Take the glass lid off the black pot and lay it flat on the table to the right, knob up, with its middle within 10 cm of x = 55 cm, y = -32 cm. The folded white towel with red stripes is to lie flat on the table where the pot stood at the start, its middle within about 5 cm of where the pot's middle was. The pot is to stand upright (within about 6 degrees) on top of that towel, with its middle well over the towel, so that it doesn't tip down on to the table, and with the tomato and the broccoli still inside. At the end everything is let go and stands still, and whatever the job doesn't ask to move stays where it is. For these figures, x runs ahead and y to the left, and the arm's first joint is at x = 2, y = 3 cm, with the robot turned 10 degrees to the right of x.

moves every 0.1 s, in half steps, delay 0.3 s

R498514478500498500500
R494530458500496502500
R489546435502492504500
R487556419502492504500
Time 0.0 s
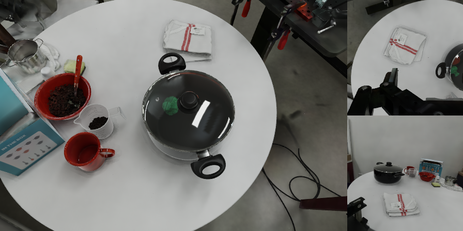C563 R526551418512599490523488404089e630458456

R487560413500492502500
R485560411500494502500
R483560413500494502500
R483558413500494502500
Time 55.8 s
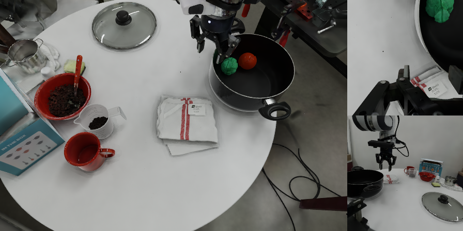C563 R528632364501600502579500438059e580478413

R521482528496480502500
R520484522496482502500
R520484522496484502500
R518486522494484503500
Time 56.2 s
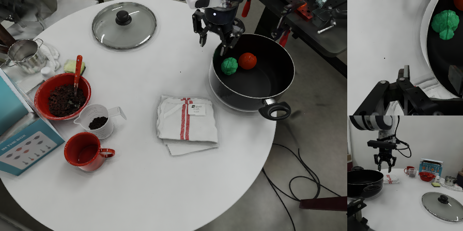C563 R530632371502600502585499447059e581476416

R517486524494484503500
R516486522494486503500
R514484519496488502500
R511484511496492502500
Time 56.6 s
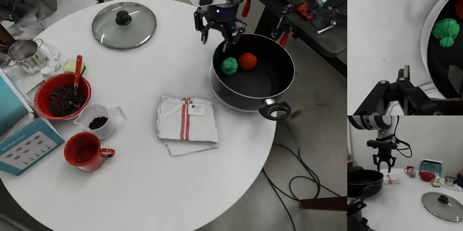C563 R532632373502600502587499452059e581475418

R511484505496494502500
R510484503496494502500
R511486505496494502500
R511486505496494502500
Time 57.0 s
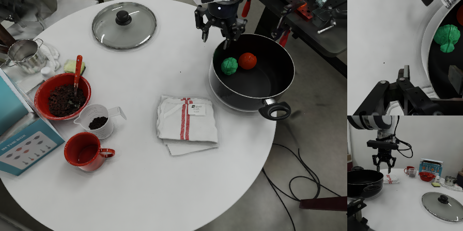C563 R533632375502600502589499455059e581474419

R509486505496496502500
R505490506
R502494504
hold
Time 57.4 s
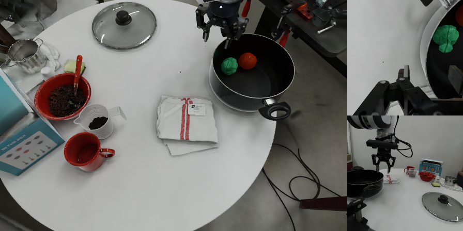C563 R533631375502600501590499456059e582474420

hold
R498504496
R498504496
R498504496
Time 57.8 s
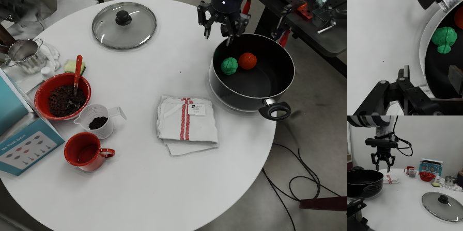C563 R534629376501600500590499457059e583472421

R498504498
R498504498
R498504498
R498504496
R498504496
R498504496
R498504496
R498504498
R498504498
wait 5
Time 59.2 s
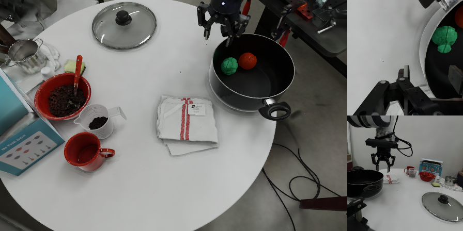C563 R534630376501600500590499457059e583473421

hold
R502520500
R502542502
R500570502
R500592502
R496580500
R496578498
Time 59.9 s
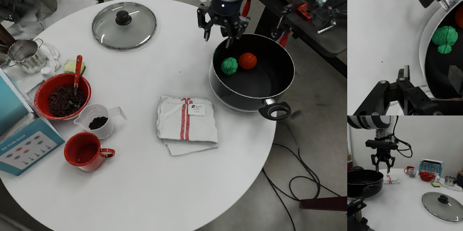C563 R534632376501600500590499457059e581474420

R494572497
R494550497
R494530497
R494514497
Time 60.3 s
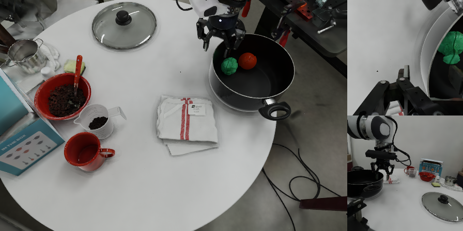C563 R535643376502600499591498458059e575481415

R494502499
R494498499502500504460
R496498500502500504460
R498498500502502502460
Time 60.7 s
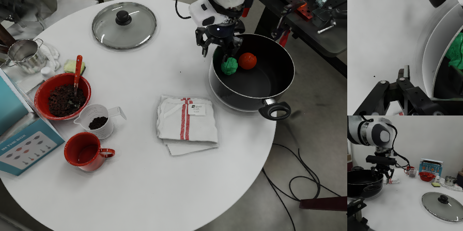C563 R535649376502600499591498458059e572486412

R500498500500502502460
R500498502500500500464
R500498502500500500473
R500498504500500500483
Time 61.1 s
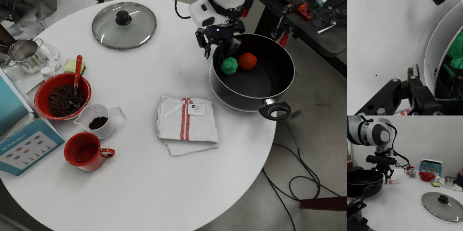C563 R534649376501600500590500457031e572486411

R500498502500500500493
hold
R502496502
R502496502
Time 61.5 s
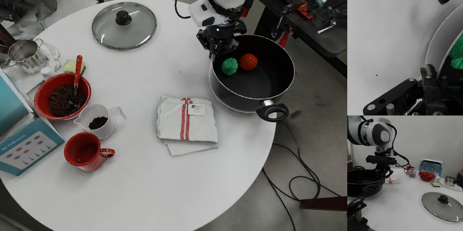C563 R534649376500600500590500457003e572486411

R502496500
R502496500
R502496502
R502496502
R502468502
R502440502
R502414502
R502390500
R504402502
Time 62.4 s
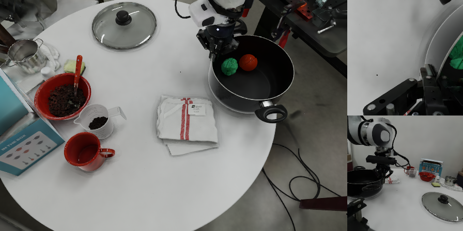C563 R534649376500600500590500457003e573485411

R506424503
R509450505
R511470505
R508478503
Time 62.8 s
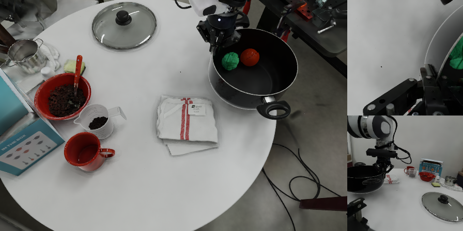C563 R533640375499600500590501457004e577480415

R504480502
R500484500
R498488498
R498494498
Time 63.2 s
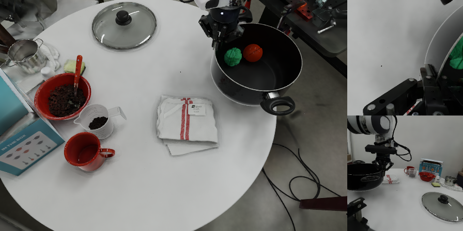C563 R534636376500600501590500457004e579476417

hold
hold
R500504498
R500504498
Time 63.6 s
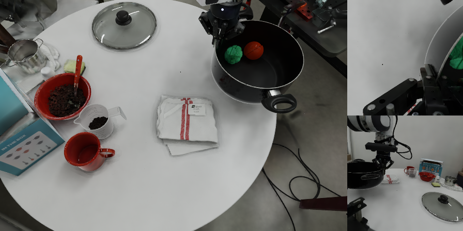C563 R534634376500600500590500457004e580475419

R500504498
R500504498
R476504484
R452504469
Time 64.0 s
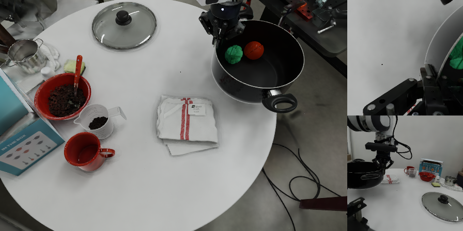C563 R534634376500600500590500457004e580475419

R429504453
R411508441
R403514436
R424520450
R424522450
R422524450
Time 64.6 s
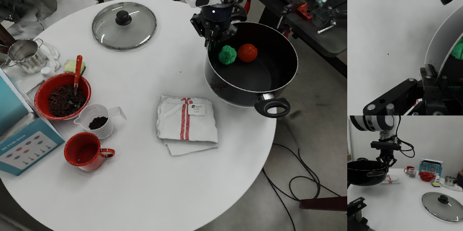C563 R526632371500600500590500457004e579477418

R414522443
R428520451
R424520450
R422522448
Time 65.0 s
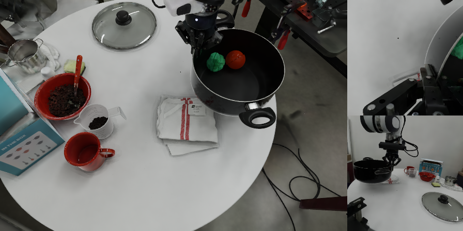C563 R518632366500600500590500457004e575480416

R412522443
R426522451
R422524450
R420526448
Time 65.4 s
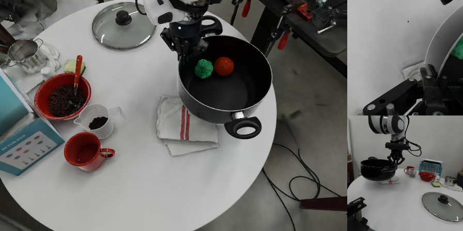C563 R508632360500600500590500457004e571485413

R412524443
R426524451
R431538455
R442550462
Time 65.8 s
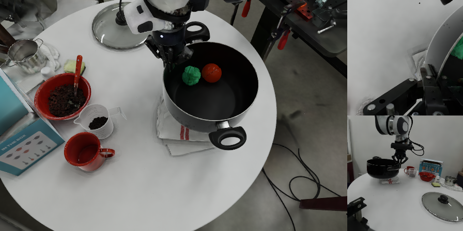C563 R497632352500600500590500457004e567492411

R448556465
R452556469
R463556476
R474552481
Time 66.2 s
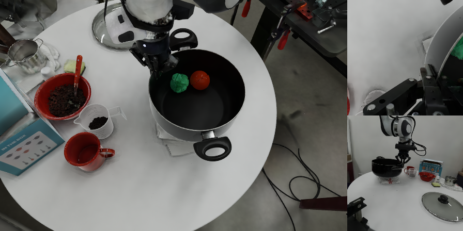C563 R489633347500600500590500457004e563498408

R480548486
R487544489
R487542491
R489540493
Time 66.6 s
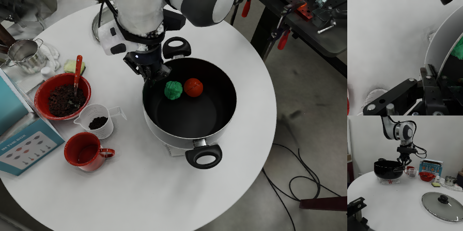C563 R485638345500600500590500457004e561505406

R489542493
R489536493
R491530493
R491526493
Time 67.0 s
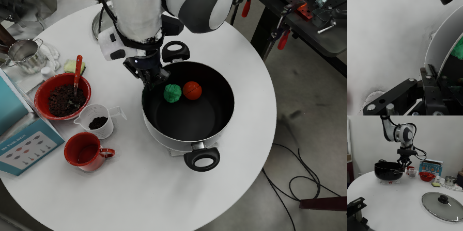C563 R485641344500600500590500457004e560508406

R491522495
R491522495
R491522495
R493520495
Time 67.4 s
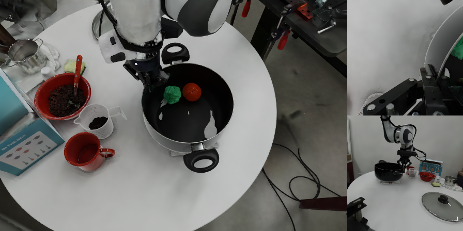C563 R485643344500600500590500457004e559509405

R496516496
R498510498
R498508498
R500506500
